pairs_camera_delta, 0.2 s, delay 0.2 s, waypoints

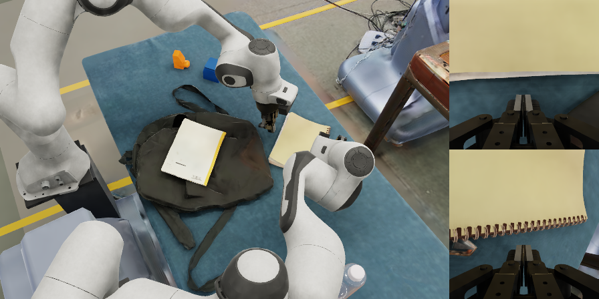R 332 16 1188, 8 -4 100, 37 -93 -6, 2. L 153 -73 1246, 17 60 78, -44 76 -49, 1. Camera 1048, 0 -54 -84

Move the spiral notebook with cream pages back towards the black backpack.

R: position x=+4 y=+1 z=+23 rotation rx=+0.5 ry=+0.7 rz=-0.3 grip=-2 | L: position x=+6 y=+10 z=+12 rotation rx=+0.0 ry=+0.2 rz=-0.3 grip=-1
